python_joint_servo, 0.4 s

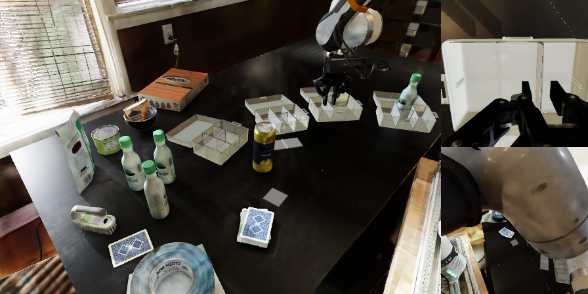R joints -54 44 7 -103 -12 143 13, 429 -466 57, -6 1 -100, 77 63 -4, 28. Camera 195 495 546, 49 -63 -60, -80 -60 -3
arm.servo_j([-0.940, 0.772, 0.126, -1.790, -0.206, 2.501, 0.223])
arm.gripper.move(0.028)

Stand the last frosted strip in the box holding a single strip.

arm.servo_j([-0.956, 0.667, 0.162, -1.868, -0.213, 2.474, 0.134])
